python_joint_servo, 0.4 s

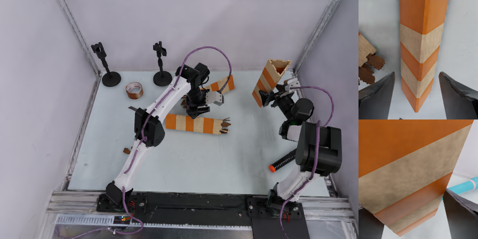R joints -14 100 41 65 -37 -1, 466 -319 192, 92 38 8, 37 -92 9, 73. L joints -35 146 151 -87 15 56, 397 6 114, -2 -31 -95, -100 5 0, 60. Camera -184 21 963, 53 6 -85, 4 -100 -4
right.servo_j([-0.239, 1.746, 0.708, 1.135, -0.640, -0.022])
right.gripper.move(0.073)
left.servo_j([-0.605, 2.547, 2.641, -1.511, 0.260, 0.980])
left.gripper.move(0.060)

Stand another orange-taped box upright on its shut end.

right.servo_j([-0.440, 1.996, 0.843, 1.112, -0.797, -0.004])
right.gripper.move(0.067)
left.servo_j([-0.641, 2.547, 2.580, -1.510, 0.220, 1.024])
